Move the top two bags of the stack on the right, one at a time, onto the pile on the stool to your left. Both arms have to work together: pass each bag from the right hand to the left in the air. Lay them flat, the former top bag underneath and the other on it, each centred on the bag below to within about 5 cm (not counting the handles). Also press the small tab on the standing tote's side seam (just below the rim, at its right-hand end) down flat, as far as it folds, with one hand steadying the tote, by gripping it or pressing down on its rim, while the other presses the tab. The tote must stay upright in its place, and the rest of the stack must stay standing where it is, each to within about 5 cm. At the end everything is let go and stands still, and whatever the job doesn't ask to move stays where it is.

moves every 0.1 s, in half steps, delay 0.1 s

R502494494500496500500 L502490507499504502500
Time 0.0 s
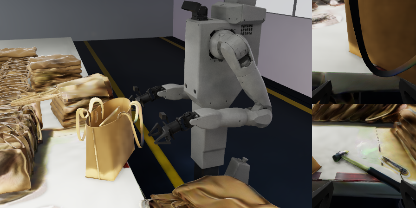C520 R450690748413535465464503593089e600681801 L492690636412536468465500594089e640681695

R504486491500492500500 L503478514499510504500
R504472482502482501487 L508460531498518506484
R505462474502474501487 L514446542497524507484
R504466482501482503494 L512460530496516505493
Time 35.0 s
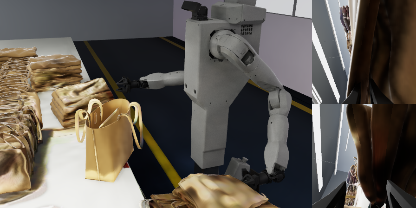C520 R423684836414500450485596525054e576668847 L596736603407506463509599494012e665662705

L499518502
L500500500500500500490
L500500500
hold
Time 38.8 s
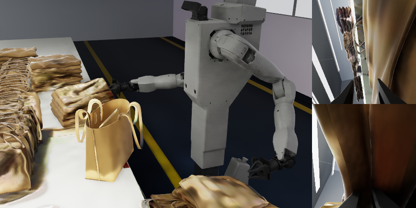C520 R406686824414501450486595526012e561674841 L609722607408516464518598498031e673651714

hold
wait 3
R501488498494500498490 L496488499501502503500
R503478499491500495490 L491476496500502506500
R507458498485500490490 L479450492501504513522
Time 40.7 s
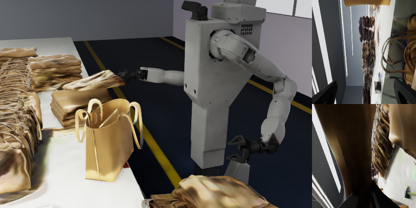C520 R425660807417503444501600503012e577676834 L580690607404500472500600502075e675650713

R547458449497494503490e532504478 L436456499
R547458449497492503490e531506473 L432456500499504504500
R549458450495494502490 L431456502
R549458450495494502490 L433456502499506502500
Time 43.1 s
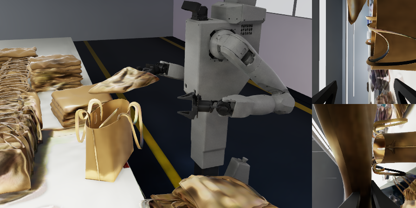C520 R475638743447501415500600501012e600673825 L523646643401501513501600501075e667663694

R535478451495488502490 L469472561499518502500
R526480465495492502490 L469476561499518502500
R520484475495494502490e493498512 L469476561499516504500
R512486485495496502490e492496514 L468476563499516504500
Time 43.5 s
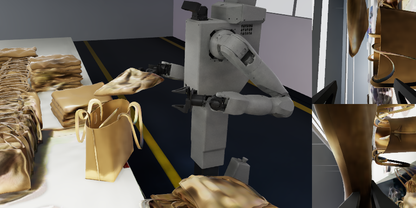C520 R481637735453500412500600500012e600674824 L517642655403500525501600502075e664666689

R507488492 L469476561499516502500e482516452
R506490496 L469476559499516502500e479516443
R506488496 L473478556497516501500
R506488496 L482484536497512501500
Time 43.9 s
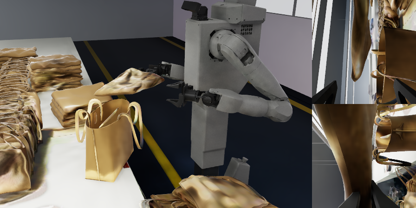C520 R481637734453500412500600500012e599673826 L510638668406500535501600501075e661669682

R506490496 L485484529499508502500
R505490498 L485488529499508502500
R503494497 L486488531499508502500e483510472
R503496499 L488488521499506502500e486508469
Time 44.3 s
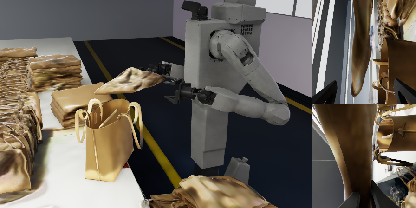C520 R481636734453498412499600499012e599673826 L507636674409499541500600502075e657672678

L492492514
L493494512500504500500
L493494512
L492492514499504502500
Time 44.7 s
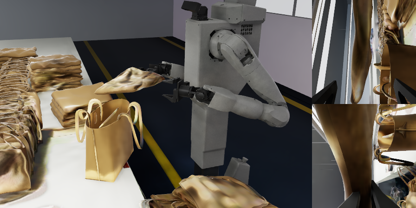C520 R482635733454498411499600498012e599673825 L506635677410500543501600501075e655673675

L492492514499504502500
L496492511
L497494507500504500500
L498496506
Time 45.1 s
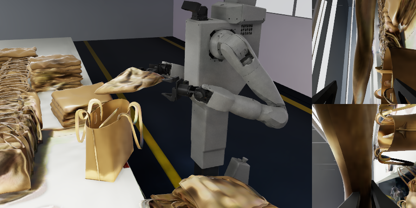C520 R482635733454498411499600498012e599673825 L505635680411499545500600502075e653674674

L498496506
hold
hold
hold
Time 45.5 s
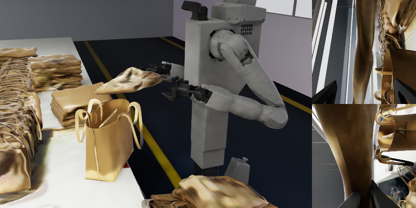C520 R482635733454498411499600498012e599673825 L505634680411499546500600502075e652674673

hold
L492498504
L485498507
L471498515499500502494
L459498519499500502494
L449500521500500500489
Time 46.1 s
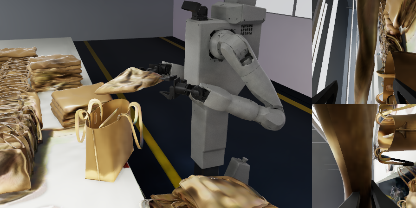C520 R482635733454498411499600498012e599673825 L501634683412499547500600501071e648677672

L448494519499498502493
L463492514
L470496510500500500494
L472500511500500500494
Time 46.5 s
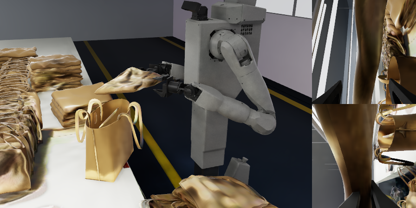C520 R482635733454498411499600498012e599673825 L493633687412499547499600500061e638682672

L474502512
L478496507
L488496504
L489500502
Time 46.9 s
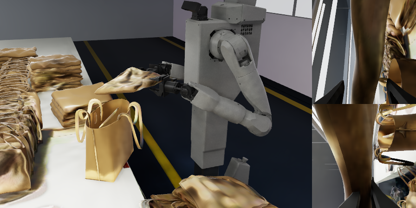C520 R482635733454498411499600498012e599673825 L488633689412499547499600500056e633684673

L488502504
L485502507
L485498505
L489500502
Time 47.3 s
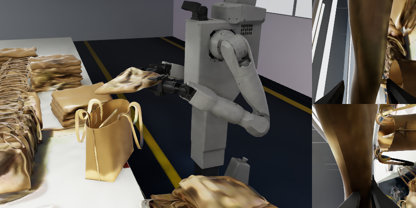C520 R482635733454498411499600498012e599673825 L486634691412499547500600500056e630685673

L491500501
L495500502500500500460
L497500501500500500460
L498500499502500501460
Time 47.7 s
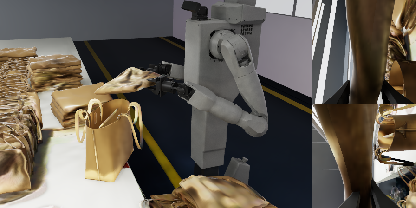C520 R482635733454497412499600497012e599673825 L485634691412500547500600500031e629685673

R500508500 L498496499502500501480
R500506500 L500496500502498501482
R500506500 L501496498502498501483
L499496497502500501483e500500494
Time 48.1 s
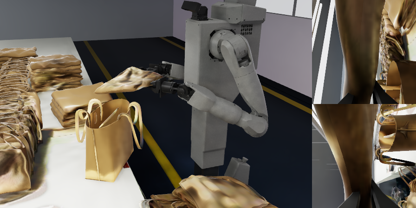C520 R482635733453497412499600497012e599673825 L485635691412501547501600500019e629685674

hold
hold
L500494500
L500496500
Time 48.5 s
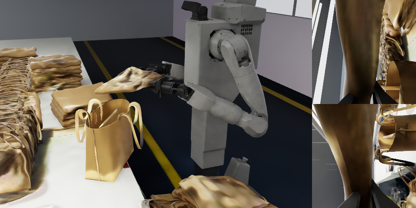C520 R482635734453497412499600498012e599673825 L484635691412501547501600500018e629685674

L501496498
hold
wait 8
R500500500500500500540
R500500500500500500540
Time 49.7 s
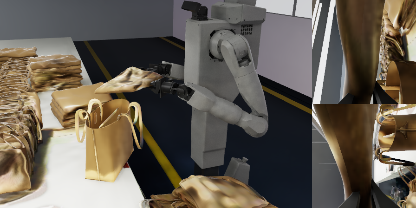C520 R482634733454496411498600497016e599673826 L485635691412501547501600500018e629685673

R503506510504502500535 L503500499499498502490
R507510520505502498515 L508500501
R516508536 L521502491500496500490
R525508546 L531500480501492498490
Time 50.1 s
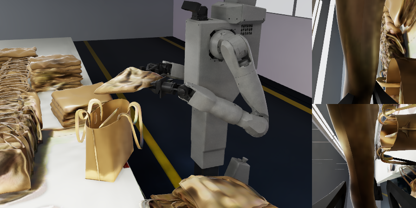C520 R483633736454496411498600496054e602671827 L485635689410501544501600500018e631684673

R530510552e552448543 L545498470500488500490
R530512552e552442543 L552502464500488500490
R524514539 L557504462501486498490
R519512529 L557506462501486498490
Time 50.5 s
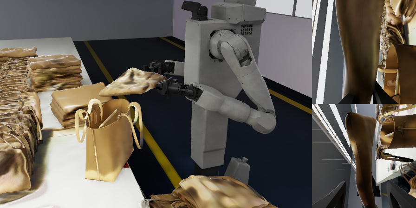C520 R488634746453496412499600496054e611663833 L493635681407500536500600500018e641680676

R511506515 L558504464501486498490
R504504508 L557504462501486498490
R499504502e496492516 L557506462501486498490e575452528
R500504500e496492516 L555504461502486501490e571450533
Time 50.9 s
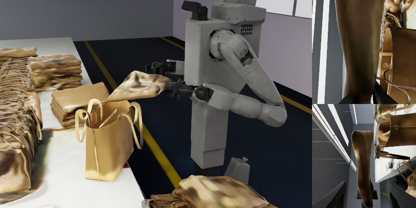C520 R490634749453496412499600496054e614659835 L504635671403501525501600500018e656673681

R500506500 L556506464501486498490
L556506464501484498490
L557502462503484499490
L555502461503486499490
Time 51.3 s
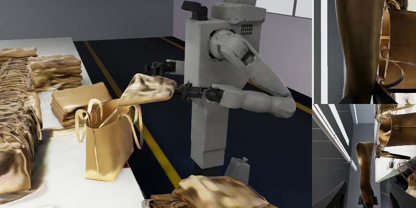C520 R490634749454496411499600496054e614659836 L514635662401500514500600500018e667663689

L555506461501486498490e524462584
L553506462501486498490e509470600
L555508457503484499490e503472599
L554510452502484501490
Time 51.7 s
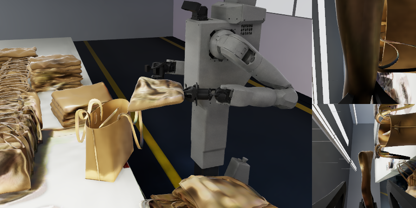C520 R490635749454496411499600497054e614659836 L525636653400501504501600499018e673656701

L549520456502488501490
L545526459501492498490e499482549
L545530455501490496490e490490550
L545528453502488501490
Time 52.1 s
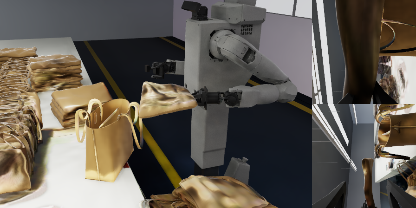C520 R490635749454497411499600497054e614659836 L535639642400501495501600498018e674651711

L545526455502490501490
L544528457501492498490
L544528457501492498490
L545526455500490500490e495496519
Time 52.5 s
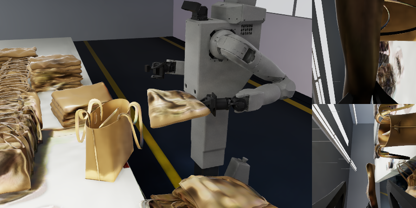C520 R490635749454497411499600497054e614659836 L544644632401501486501600498018e674649717

L545528455500490500490e491500518
L545528455502490501490
L543526454500490500490
L543524454500490500490
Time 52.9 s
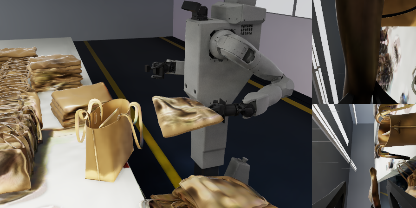C520 R490635749454497411499600497054e614659836 L553649622402500478501600498018e673649720

L540530462500492500490
L538538467500494500490
L537550475
L537554480500496500490
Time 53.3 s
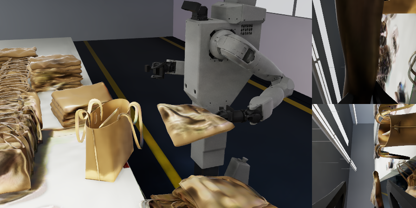C520 R490635749454497411499600497054e614659836 L561655614404500473501600496018e673649720

L535560486
L534562489500496500490
L534562489
L534562489500498500490e509494493
